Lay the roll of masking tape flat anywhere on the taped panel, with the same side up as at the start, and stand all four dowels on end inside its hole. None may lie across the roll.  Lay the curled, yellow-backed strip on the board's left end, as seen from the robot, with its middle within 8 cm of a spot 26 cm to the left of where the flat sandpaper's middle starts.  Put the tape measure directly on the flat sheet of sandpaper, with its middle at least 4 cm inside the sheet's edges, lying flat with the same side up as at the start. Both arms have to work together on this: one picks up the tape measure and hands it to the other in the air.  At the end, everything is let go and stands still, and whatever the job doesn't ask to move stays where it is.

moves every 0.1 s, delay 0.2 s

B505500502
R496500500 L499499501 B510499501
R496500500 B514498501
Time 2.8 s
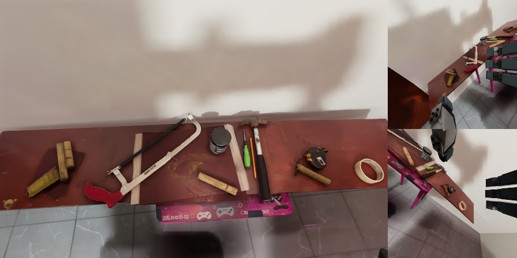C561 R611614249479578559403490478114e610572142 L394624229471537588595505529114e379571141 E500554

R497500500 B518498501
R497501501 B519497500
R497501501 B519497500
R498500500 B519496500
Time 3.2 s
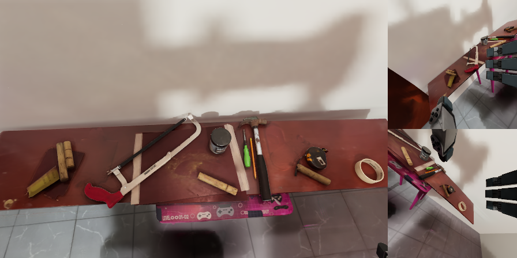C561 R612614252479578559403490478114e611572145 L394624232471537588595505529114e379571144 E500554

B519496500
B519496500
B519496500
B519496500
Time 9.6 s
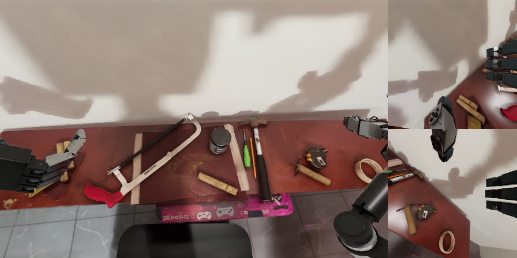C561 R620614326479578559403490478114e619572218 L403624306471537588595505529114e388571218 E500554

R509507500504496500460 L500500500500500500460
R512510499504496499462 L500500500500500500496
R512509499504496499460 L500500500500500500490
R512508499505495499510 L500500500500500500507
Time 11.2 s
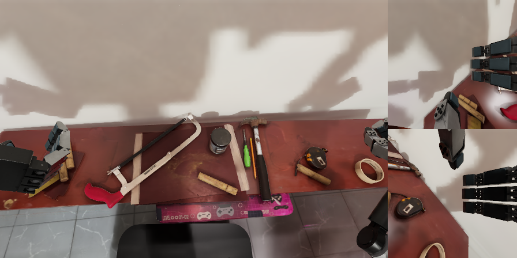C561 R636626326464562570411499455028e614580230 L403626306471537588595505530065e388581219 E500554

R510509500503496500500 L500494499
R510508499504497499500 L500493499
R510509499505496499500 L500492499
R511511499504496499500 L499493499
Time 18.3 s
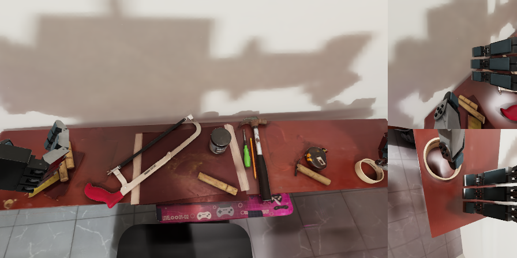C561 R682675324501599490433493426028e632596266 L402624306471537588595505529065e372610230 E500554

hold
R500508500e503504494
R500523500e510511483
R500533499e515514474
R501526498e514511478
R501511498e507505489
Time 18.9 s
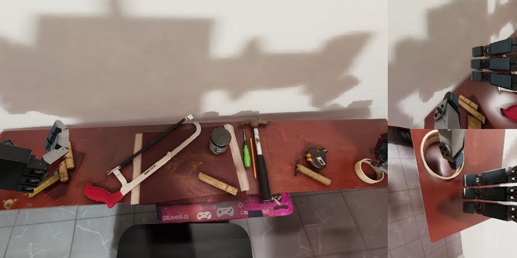C561 R682681324501600490433493426028e633598263 L402624306471537588595505529065e372610230 E500554

R502503498
hold
hold
hold
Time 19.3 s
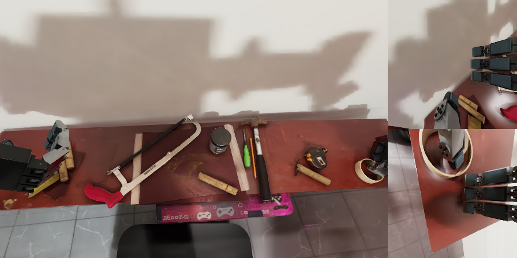C561 R682686324500600490433493426028e636601259 L402624306471537588595505529065e372610230 E500554

R500500500500500500493
R500500500500500500493
R500500500500500500490
R500500500500500500488
R500500500500500500496
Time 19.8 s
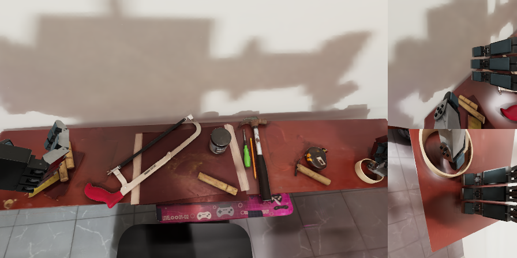C561 R682686324501600490433493426013e636601258 L402624306471537588595505529065e372610230 E500554

R500500500500500500495
hold
hold
hold
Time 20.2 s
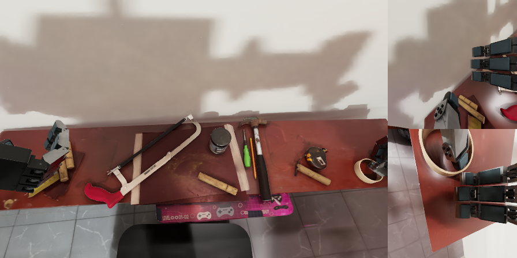C561 R682686323501600490433493426000e636601259 L402624306471537588595505529065e372610230 E500554

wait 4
R501497500e500499502
R501488500e496495510
R502477500e492490518
R502469501e490487522
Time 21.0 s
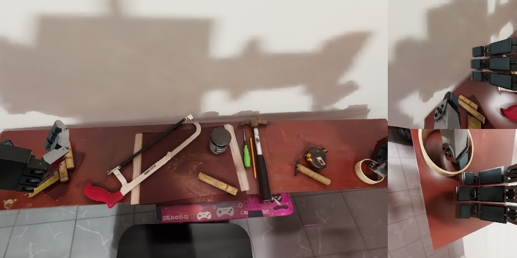C561 R683685323501599490432493427000e636600260 L402624306471537588595505529065e372610230 E500554

R501470500e490487521
R500479500e494490514
R499491501e497496506
R499498501
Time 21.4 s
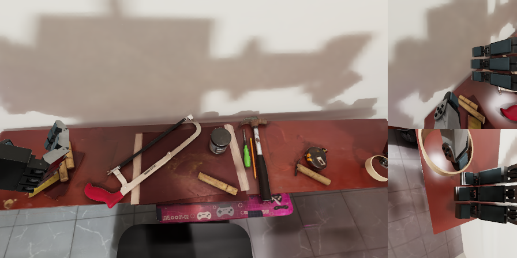C561 R684674322501599490432493427000e632595267 L402624306471537588595505529065e372610231 E500554

hold
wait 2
R490502505501499501500e496500501
R463504520505497503500e486500505
R427504538511494506500e472498509
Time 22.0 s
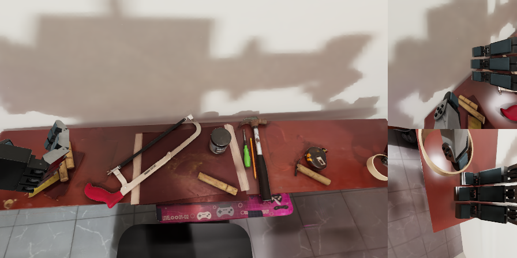C561 R683672323501599490433493426000e631594269 L402624306471537588595505529065e372610231 E500554

R393498553516492509500e461496512
R369487559520492512500e451492513
R355473559522494513500e445489512
R352458552522497514500e441484510
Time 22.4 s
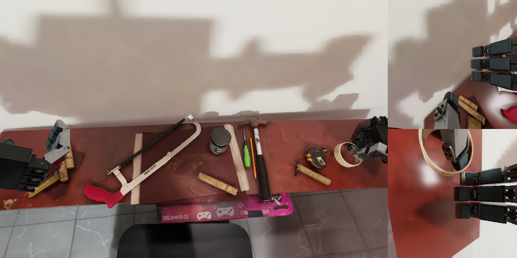C561 R643672341489599511441502420000e616592272 L403624306471537588596505529065e372610231 E500554

R357446542521500515500e441480507
R372440530518504515500e446479503
R392440518514506514500e452478501
R415446509510506512500e460480498
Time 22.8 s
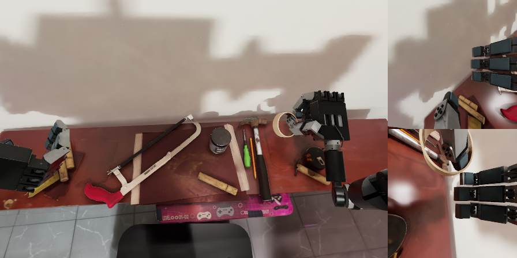C561 R584651359471587539439514422000e594586275 L403624306471537588595505529065e372610231 E500554

R439458503507504510500e470484497
R465475501503503506500e483491498
R487491500e493496499
R498499500
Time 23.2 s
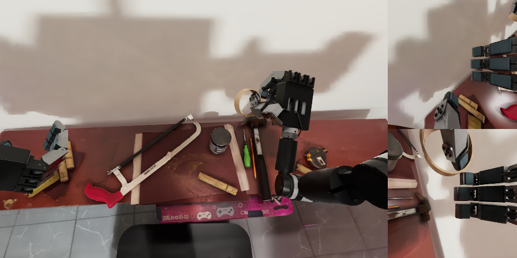C561 R556633361462578550432514428000e580579274 L402624306470537588595505530065e372610230 E500554

hold
hold
hold
hold
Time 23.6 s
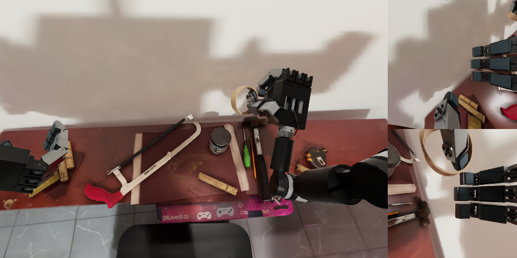C561 R556633361462578550431513428000e579578274 L402624306470537588595505530065e372610230 E500554

R492506498498498499500e499501499
R470522492492494495500e494500496
R441541481484488490500e487498494
R417554465480481485500e482496491
R405558448479476480500e480496489
R405556433481473476500e479495489
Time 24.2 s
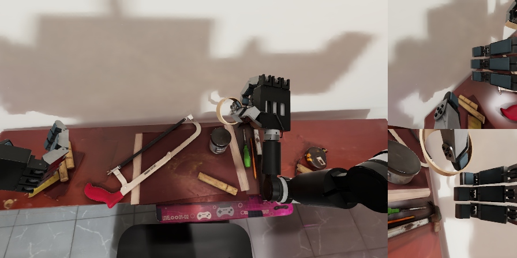C561 R535648353469591528445508417000e575577272 L402624306471537588595505529065e372610230 E500554

R413548425486471476500e479495488
R429538427490472478500e482496488
R449527439494477482500e486496491
R470514462497486490500e491498494
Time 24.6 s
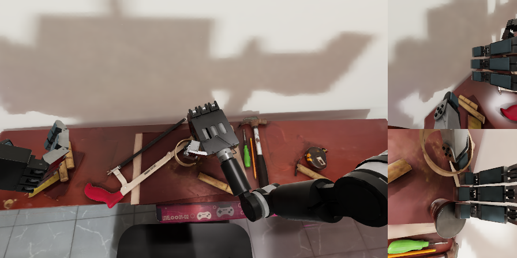C561 R501669324500600502484502401000e567576267 L402624306471537588595505529065e372610230 E500554

R489505485499494496500e497500497
R498501497
hold
hold
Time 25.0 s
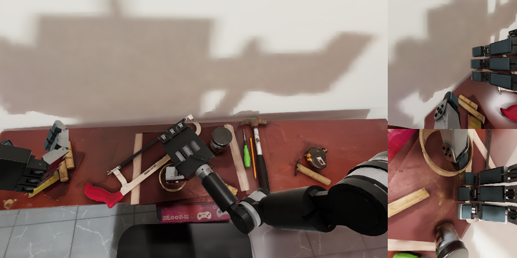C561 R493673313509600499497500400000e564575265 L402624306471537588595505529065e372610230 E500554

hold
R500504501e500505497
R499511503e501515490
R497518503501501501500e502524482
R496522500e503529477
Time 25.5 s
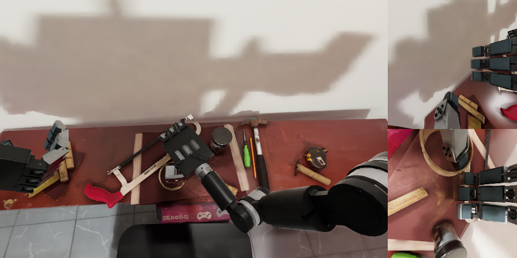C561 R492674315508600500497500400000e565577263 L402624306471537588595505529065e372610230 E500554

R496519497e504525479
R497511497e503515487
R499505498e501506494
hold
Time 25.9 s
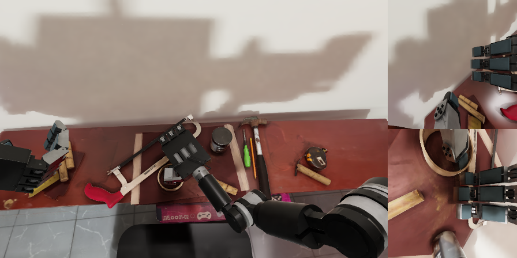C561 R491681315508600500496501400000e566585257 L402624306471537588595505529065e372610230 E500554

hold
hold
hold
R500500500500499501527
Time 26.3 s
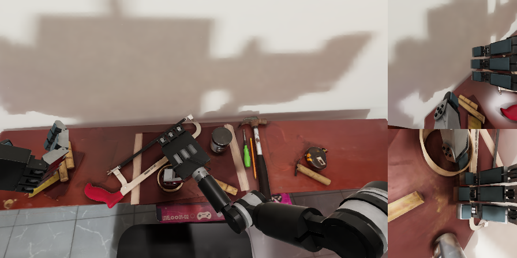C561 R491681315508600500496500400000e566587256 L402624306471537588595505529065e372610230 E500554

R500500500500499501527
R500501500500500500511
hold
hold
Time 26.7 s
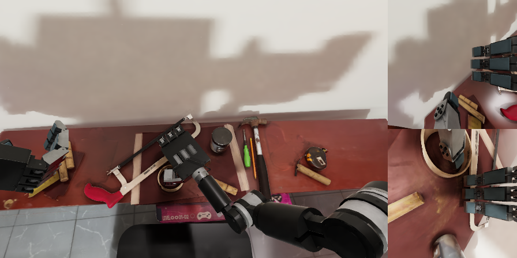C561 R491681314507600500496500400028e566587256 L402624306471537588595505529065e372610230 E500554

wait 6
R500497502e499495505
R501489504e497485514
R502478505500501499500e496473523
R500469504e496465528
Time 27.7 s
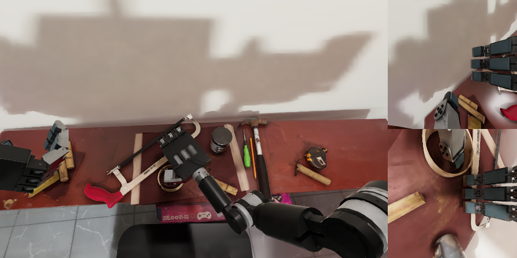C561 R492681314508600499496499400028e566583258 L402624306471537588595505529065e372610230 E500554

R498463501e496462526
R498465498500499501500e497466522
R498475498e499477514
R499489499e500491505
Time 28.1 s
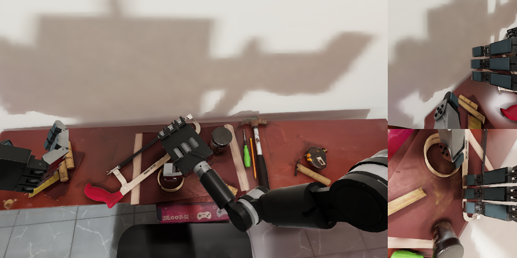C561 R492667315508600499496499400028e564572267 L402624306471537588595505529065e372610230 E500554

R499498500
hold
hold
hold
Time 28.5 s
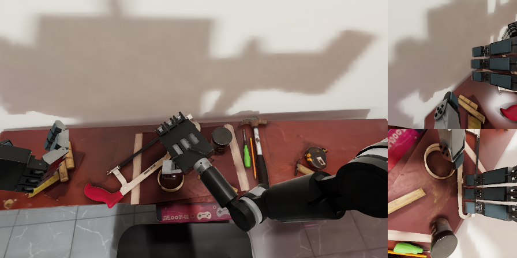C561 R491664315508600500496500400028e564568270 L402624306471537588595505529065e372610230 E500554

hold
R501501499503499499500e501504498
R502503496509495497500e502512495
R503505491517489494500e504522490
R504506482525485492500e506531484
R503504468530481492500e508538478
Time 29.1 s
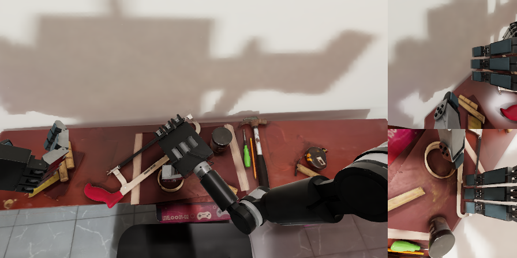C561 R491664313510599510502510400028e565571268 L402624306471537588595505529065e372610230 E500554

R501501452533478494500e511541474
R500498436534476497500e513542468
R502495421532476501500e514540465
R506491412528476505500e515536465
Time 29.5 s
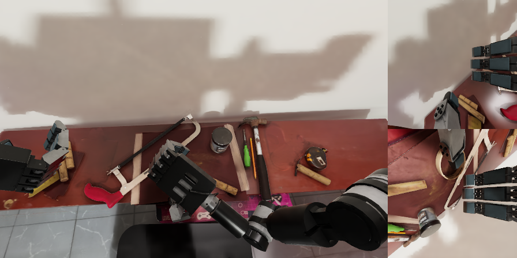C561 R493665299510582556531551420028e569585259 L402624306471537588595505529065e372610230 E500554

R510489410523478507500e515531467
R513488419518481508500e513524470
R514490436512485507500e510518476
R510494461507491505500e507510486
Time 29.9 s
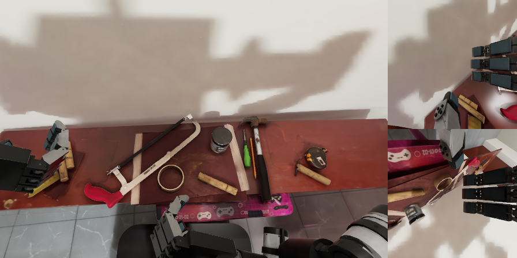C561 R496660264481553583545579459028e575599246 L402624306471537588595505529065e372610230 E500554

R504498485502497502500e504505493
R501500497
hold
hold
